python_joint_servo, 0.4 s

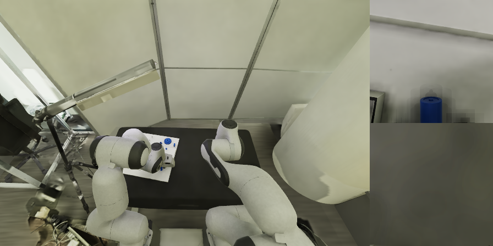R joints 1 -38 1 -159 1 121 45, 332 -240 307, 1 0 -100, 2 -100 0, 78. L joints -11 23 -3 -149 8 172 26, 403 131 20, 0 0 -100, -5 -100 0, 29. Camera -121 -32 1116, 66 -2 -75, -3 -100 0
right.servo_j([0.017, -0.668, 0.017, -2.770, 0.011, 2.114, 0.790])
right.gripper.move(0.078)
left.servo_j([-0.197, 0.398, -0.058, -2.606, 0.145, 2.996, 0.446])
left.gripper.move(0.029)

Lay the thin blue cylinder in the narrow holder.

left.servo_j([-0.186, 0.364, -0.071, -2.616, 0.138, 2.971, 0.451])
left.gripper.move(0.000)
